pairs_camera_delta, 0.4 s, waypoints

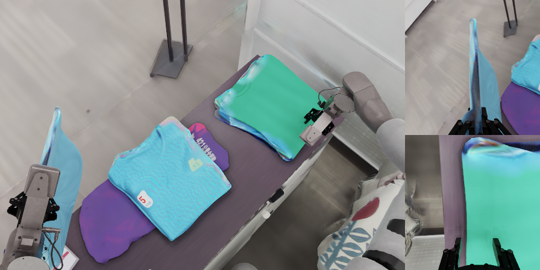R 370 -28 1310, -12 33 93, -72 -68 15, 49. L -336 117 804, -24 -43 87, 91 22 35, 10. Camera 1195, 0 -45 -89

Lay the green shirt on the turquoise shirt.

R: position x=-2 y=+5 z=+12 rotation rx=+0.0 ry=+0.2 rz=+0.5 grip=-23 | L: grip=-10
